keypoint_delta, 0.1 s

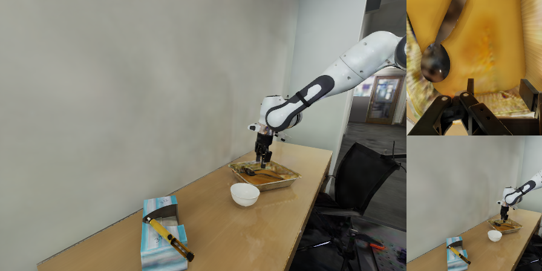R 300 347 843, -3 99 11, 10 11 -99, 62. Camera 475, 0 23 97, 100 -1 0

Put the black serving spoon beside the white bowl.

R533522595537509476477494481
